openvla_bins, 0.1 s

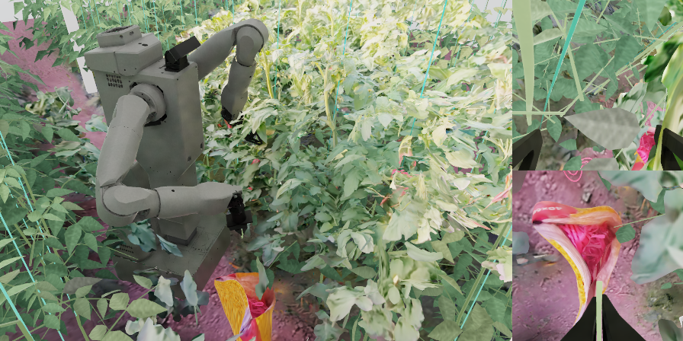R -57 257 1569, 12 75 65, 98 -19 4, 5. L 23 -136 1852, 73 68 10, -6 21 -98, 89. Camera 1715, 0 -83 -56

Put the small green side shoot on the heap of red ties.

126 133 131 128 128 129 7 128 128 128 128 128 128 253
